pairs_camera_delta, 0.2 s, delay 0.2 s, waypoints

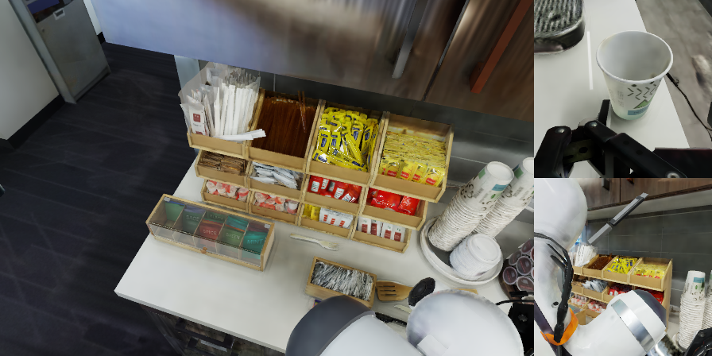R 559 438 726, 76 63 17, -44 69 -58, 88. Camera 947, 1 -64 -77

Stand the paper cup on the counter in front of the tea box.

position x=+7 y=-2 z=+0 rotation rx=+0.6 ry=-0.6 rz=-0.5
